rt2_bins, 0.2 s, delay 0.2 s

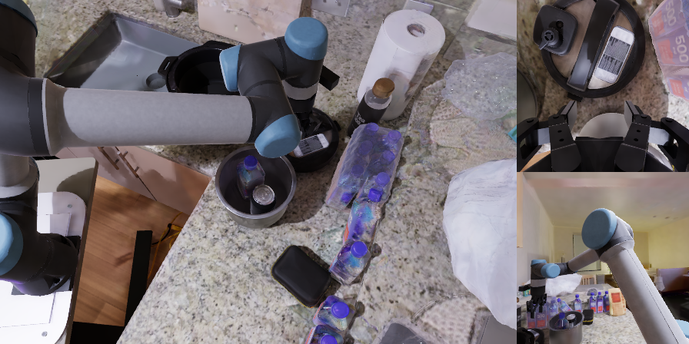R 640 270 184, 2 4 -100, 65 -76 -2, 55. Camera 516 -208 878, 3 45 -89, 100 -7 0

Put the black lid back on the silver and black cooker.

0 139 143 117 130 130 104 90
